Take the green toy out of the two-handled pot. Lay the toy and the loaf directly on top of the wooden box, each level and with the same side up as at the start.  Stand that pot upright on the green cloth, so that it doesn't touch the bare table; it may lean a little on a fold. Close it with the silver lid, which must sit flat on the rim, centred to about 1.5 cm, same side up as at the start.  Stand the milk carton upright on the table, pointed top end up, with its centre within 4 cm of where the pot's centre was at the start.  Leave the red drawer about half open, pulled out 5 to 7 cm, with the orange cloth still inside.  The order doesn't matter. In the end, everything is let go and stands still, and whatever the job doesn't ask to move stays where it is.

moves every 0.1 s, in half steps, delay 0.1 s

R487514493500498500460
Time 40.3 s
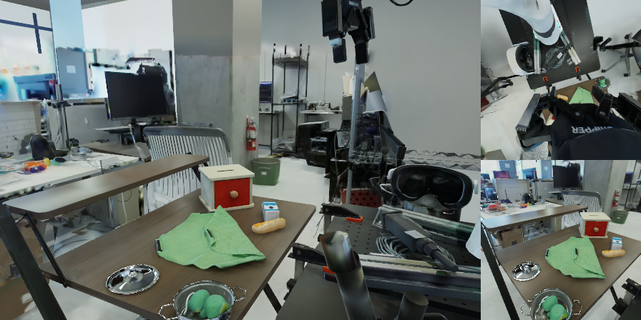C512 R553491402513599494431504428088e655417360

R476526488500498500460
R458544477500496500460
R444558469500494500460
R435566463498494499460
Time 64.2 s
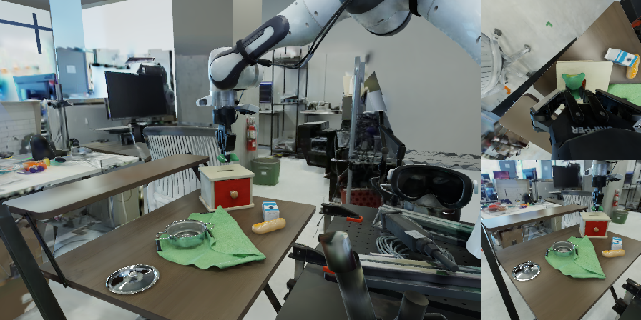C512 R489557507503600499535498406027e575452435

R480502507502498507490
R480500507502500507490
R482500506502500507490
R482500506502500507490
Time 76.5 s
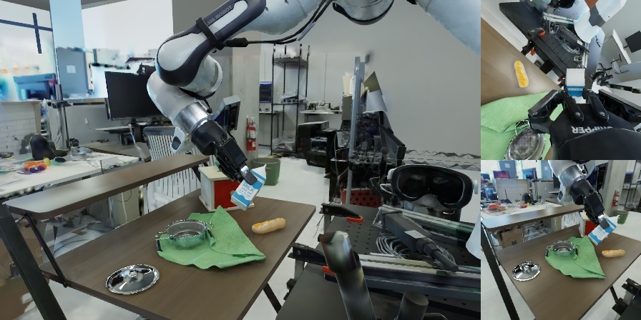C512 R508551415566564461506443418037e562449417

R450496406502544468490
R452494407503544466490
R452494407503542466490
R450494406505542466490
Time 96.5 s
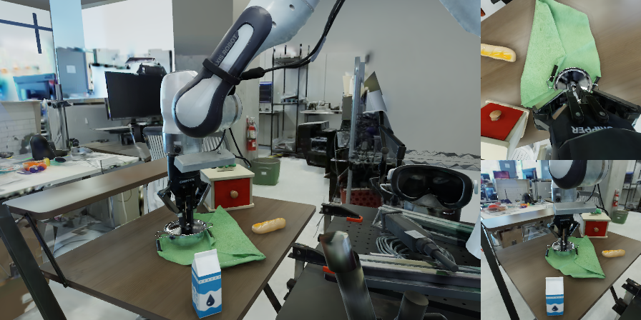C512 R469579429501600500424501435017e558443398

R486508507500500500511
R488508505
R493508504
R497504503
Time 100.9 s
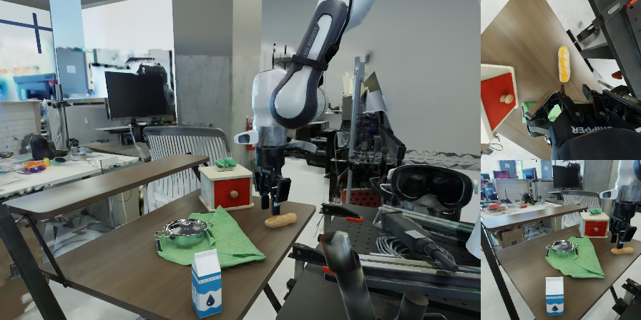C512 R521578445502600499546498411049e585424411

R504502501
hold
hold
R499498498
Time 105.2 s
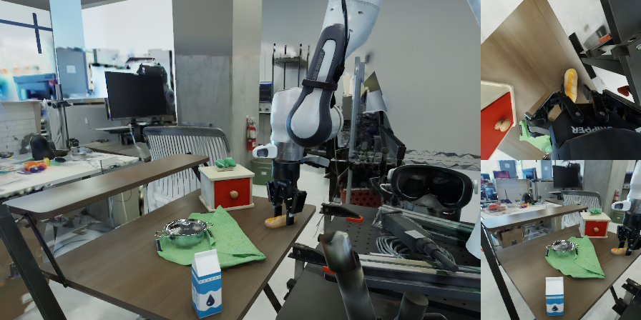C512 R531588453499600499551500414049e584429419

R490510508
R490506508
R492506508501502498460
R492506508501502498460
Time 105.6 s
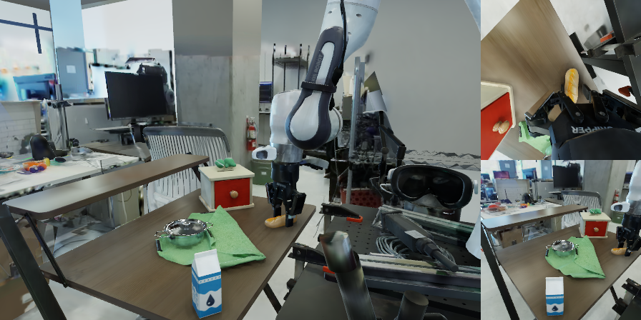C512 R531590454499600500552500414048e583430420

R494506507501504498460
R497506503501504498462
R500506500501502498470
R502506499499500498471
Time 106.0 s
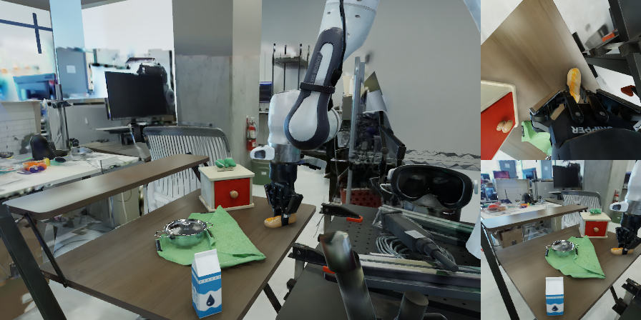C512 R529590455499600501551501414029e583430420

R503506497499500498471
R503506497499500498471
R503506497
R503506497
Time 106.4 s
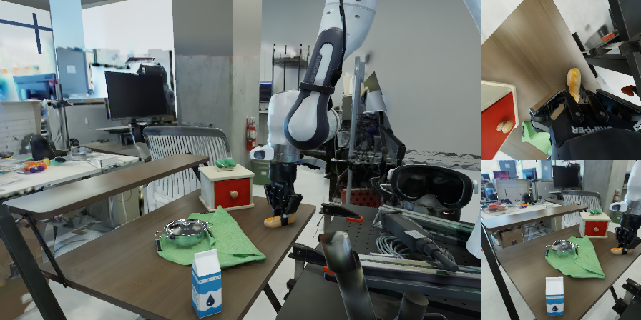C512 R529590455499600501550501414029e582430420

R503506497
R503506497
R503484497
R503460497
R500432500498502499490
R498404501500504500490
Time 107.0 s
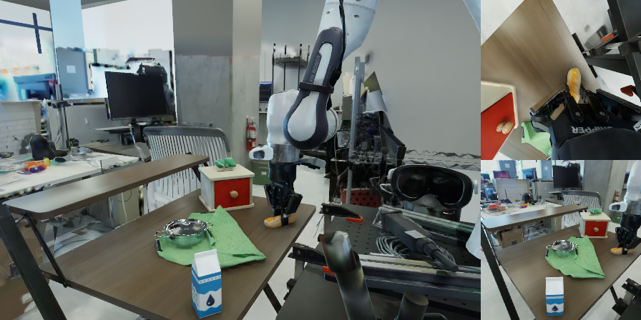C512 R529589455500600500550500414029e583430419

R485382511499506502490
R479374517499508502490
R471380525499510502490
R463390532499508504490
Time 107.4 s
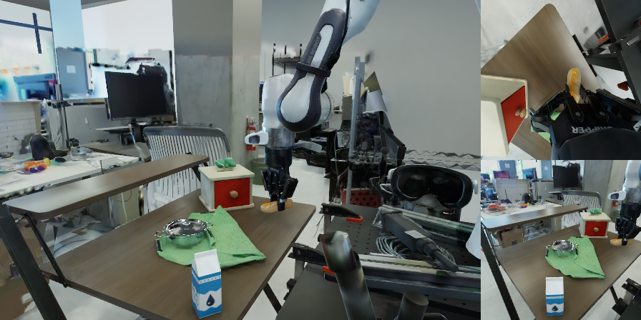C512 R526578458501600501548500412029e587425416

R455406538497508503490
R450418543497508503490
R442428547497508503490
R438436550497510503490
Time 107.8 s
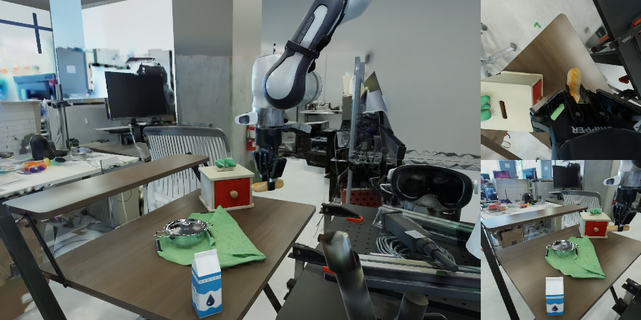C512 R520566465502600502545501411029e589422413

R431446552495510503490
R426454553495510505490
R420462554495510505490
R418464555495508505490
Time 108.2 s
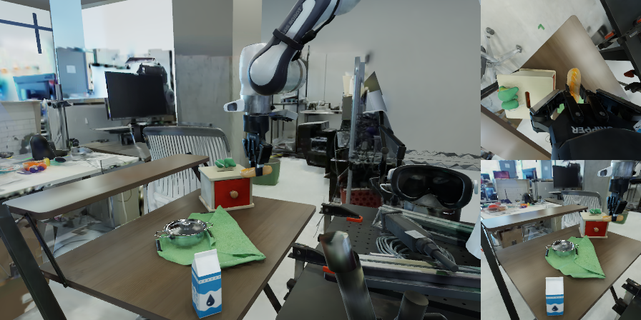C512 R512559474502600502541502409029e588424415

R416466555495508505490
R419468551495508505490
R433472536495506505490
R440482532495506503490
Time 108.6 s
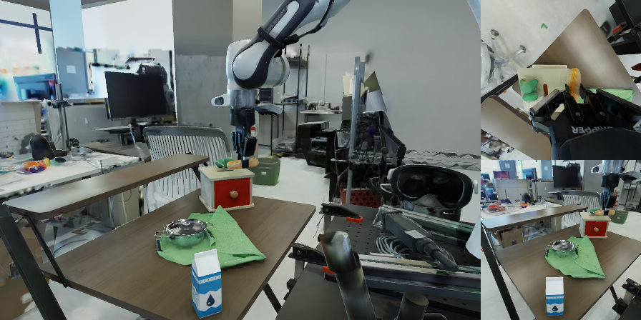C512 R502555483502600502537502407029e583429419

R447486528495506503490
R450488524495504503490
R455488523495504503490
R465488516497502503490
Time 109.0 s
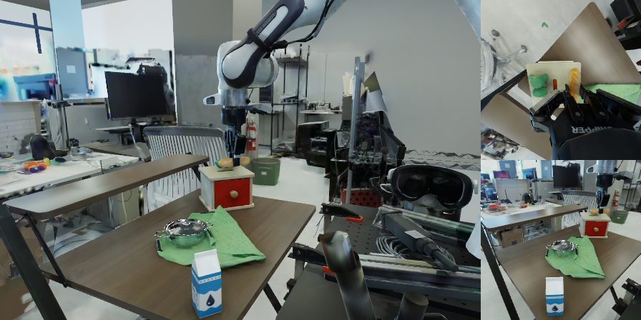C512 R496555488502600502535501406029e580434423

R475492508
R483496502
R488498499
R488500499
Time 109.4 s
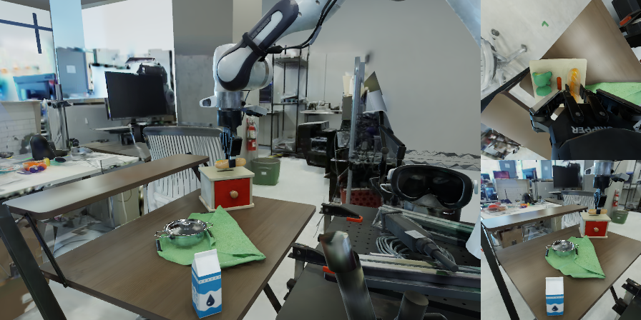C512 R494557490502600501534500406029e578438424

R488500499
R487498501
R487492501
R487486501
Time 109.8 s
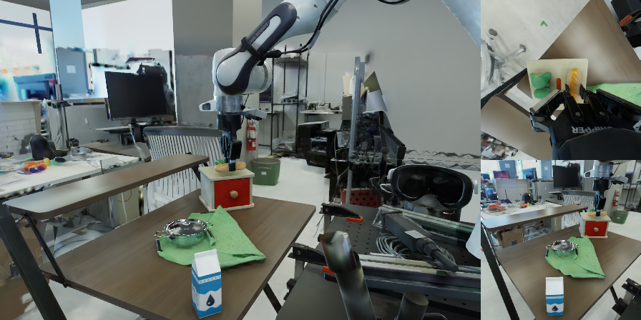C512 R494560489503600500534499406029e577439425

R487482501498502506490
R487480501500502506490
R489480501498500506490
R490480499
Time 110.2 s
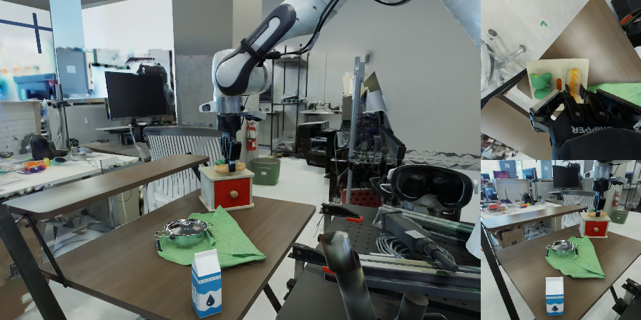C512 R493560490503600500534499406029e576440426

R490482497
R493486496
R497490495
R502492494
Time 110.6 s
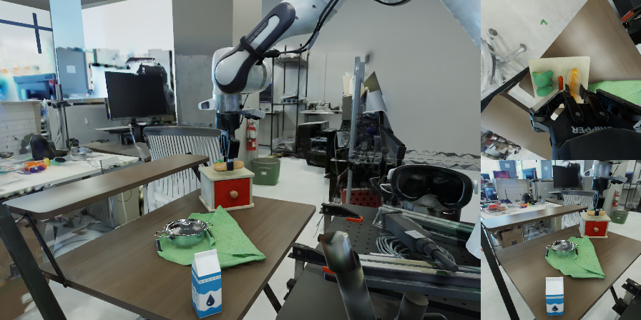C512 R492559490501600500533500405029e576440425

R503494495
R505496495
R505498495
R505500495
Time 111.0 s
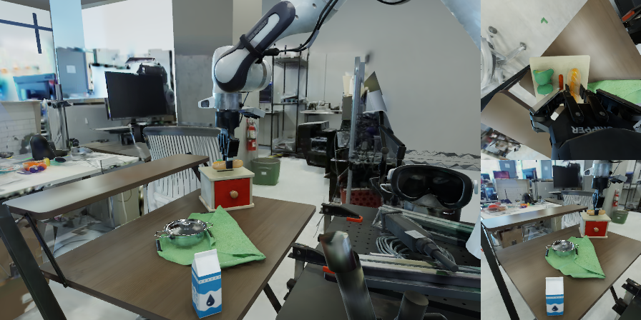C512 R491558490500600500534500406029e577439425

R505502495
R505502495
R505500497
hold
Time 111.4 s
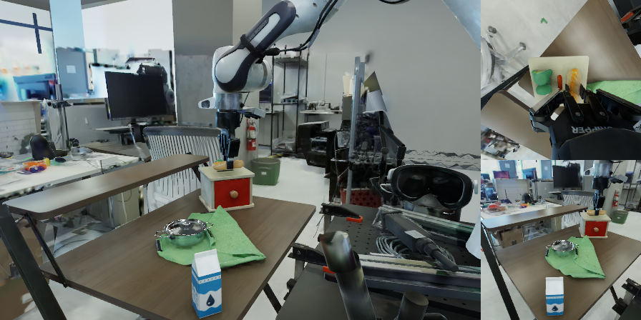C512 R492558489500600500534499406029e577439425

hold
hold
hold
hold
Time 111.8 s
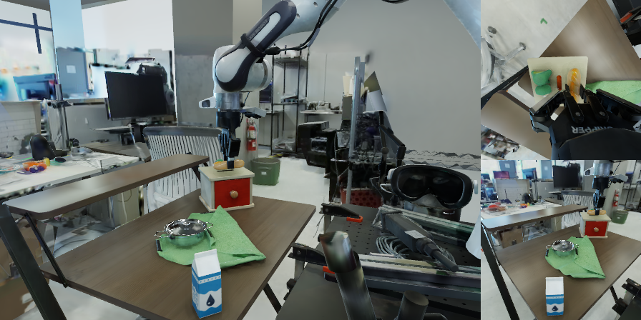C512 R492558489500600500534499406029e577438425

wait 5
R496510501
R496520501
R495524503
R495528503
R495524505500500500518
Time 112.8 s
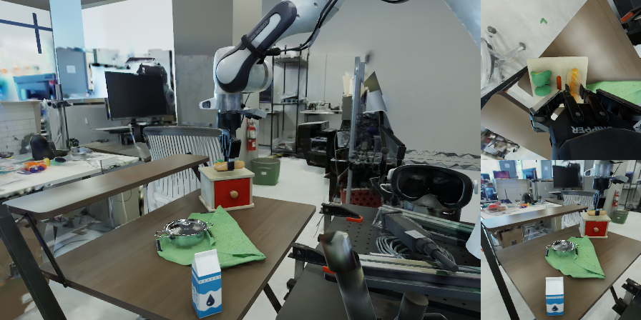C512 R493559489500600500534500406029e577439425

R495518505502500501518
R494514507502500501518
R494510507502500501511
R496510507
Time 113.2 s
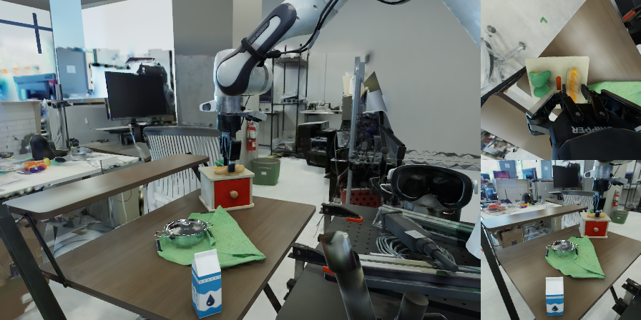C512 R492560489500600500534500406045e577439425

R497510505
R497510505
R497508505
R497504505
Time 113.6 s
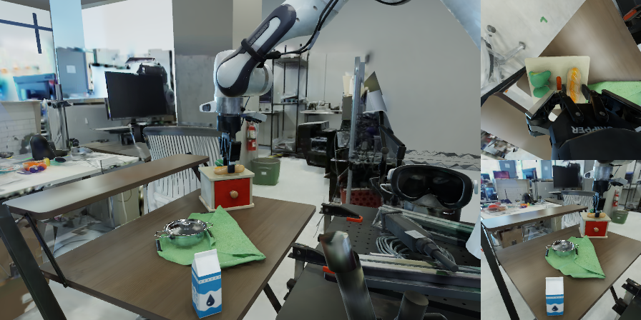C512 R492561489499600500534500406046e577439425

R497500505
R496498507
R497498505
R499478504
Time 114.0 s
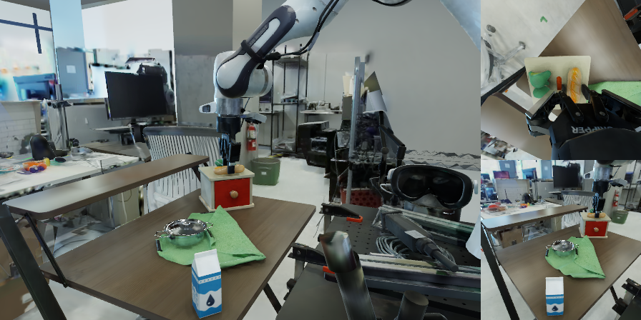C512 R492562489499600500534500406046e576440426

R501458502
R502444499500512500500
R509432490500522500500
R517438475501536504500
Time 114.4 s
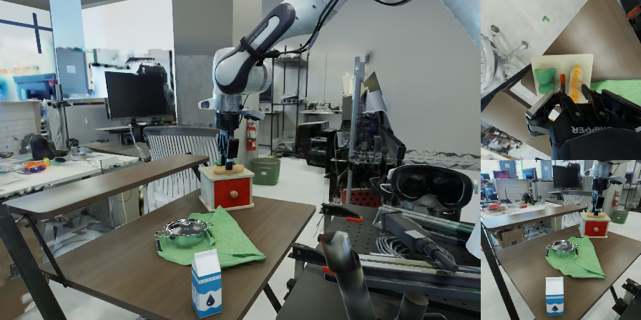C512 R490559491498600501534502406046e577440426

R522446462500546506500
R530460448500552508500
R532470440501554511500
R535478437503554511500
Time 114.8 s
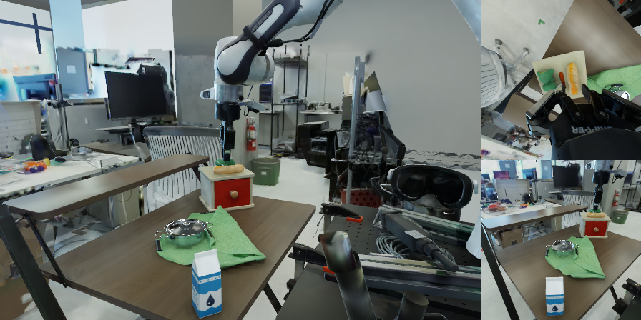C512 R490552490495600504513505401046e579434422

R539482436503556511500
R541482436503556511500
R541482436503558511500
R541484438503558513500
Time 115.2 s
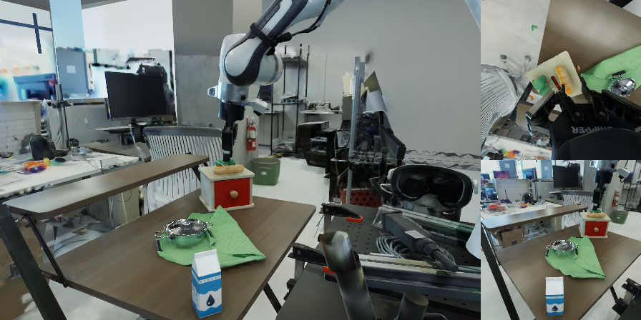C512 R492551484491599509487507401046e581429417

R541486438503558513500
R542494441503556513500
R542498443503556511500
R540506450503556511500
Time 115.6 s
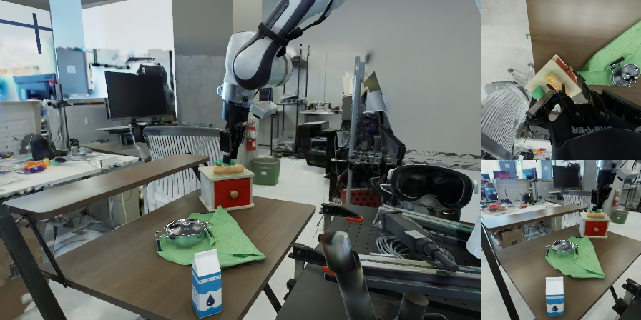C512 R494551477487598514461508408046e583425411

R538514456505556512500
R534520465505556512500
R532526473505556512500
R527528482505556512500
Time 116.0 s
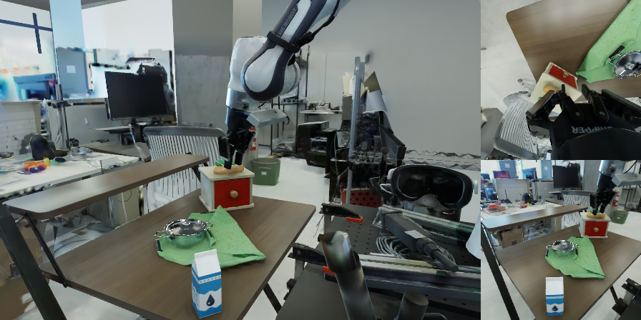C512 R496554473486597520438507422046e582423407

R521532489505556512500
R516538496505556512500
R512542501505554512500
R509544504505552512500
